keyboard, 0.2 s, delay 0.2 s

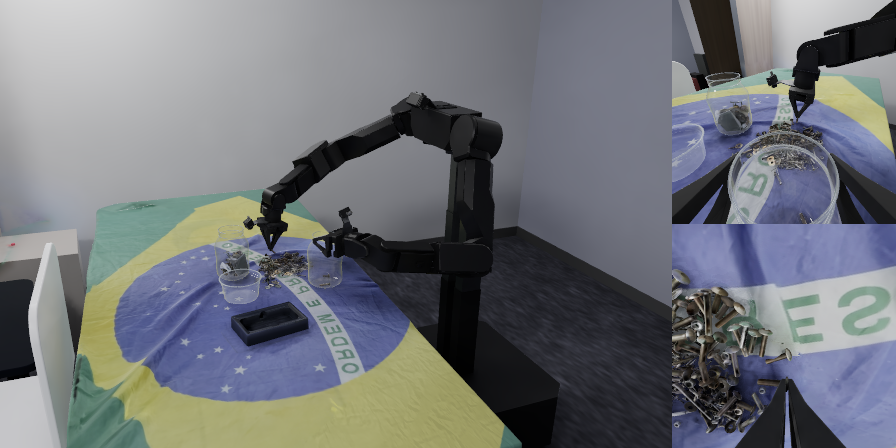R -221 760 1862, -9 99 -7, -60 0 80, 2. L -35 646 1648, -76 8 64, 64 -1 77, 73. Camera 796, 0 34 94, 100 0 0

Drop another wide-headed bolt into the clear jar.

R> d16 r44 s17 k4 q5 j3 x2 L> x7
